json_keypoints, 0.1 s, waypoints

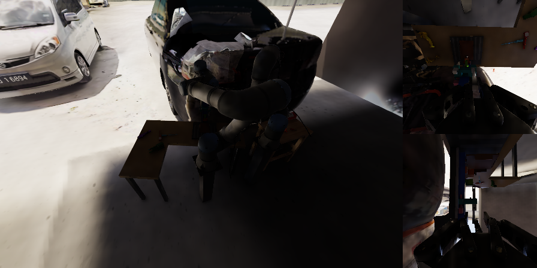R 350 27 777, 37 89 -26, -93 37 -3, 42. L 389 152 830, 25 -10 -96, 37 93 0, 16. Camera -509 482 1448, 66 -24 -71, -35 -94 0
{"right": {"points": [306.0, -80.5, 808.6, 378.6, 15.2, 778.0, 321.3, 38.2, 776.4]}, "left": {"points": [358.8, 164.5, 945.5, 395.8, 168.8, 830.0, 382.5, 135.4, 830.1]}}

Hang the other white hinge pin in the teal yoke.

{"right": {"points": [305.2, -80.1, 808.7, 378.5, 15.0, 778.2, 321.3, 38.4, 776.1]}, "left": {"points": [359.3, 164.3, 942.7, 393.2, 161.3, 827.2, 385.8, 142.7, 827.3]}}
